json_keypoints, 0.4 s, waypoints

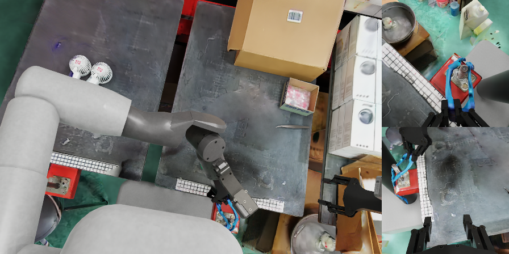R 228 -377 162, 12 76 -64, 99 -16 0, 47. L 172 -158 57, -42 -43 -80, -70 71 -1, 9. Camera 133 10 867, 27 -4 -96, 17 -98 9
{"right": {"points": [213.9, -467.9, 238.4, 194.8, -371.5, 161.8, 261.0, -381.9, 161.5]}, "left": {"points": [222.0, -106.5, 153.0, 161.8, -147.7, 56.6, 182.1, -168.1, 57.0]}}

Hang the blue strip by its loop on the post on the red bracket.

{"right": {"points": [213.8, -467.8, 238.4, 194.7, -371.3, 161.9, 261.3, -381.9, 161.5]}, "left": {"points": [201.1, -94.2, 130.2, 153.6, -143.5, 31.1, 169.8, -155.2, 31.2]}}
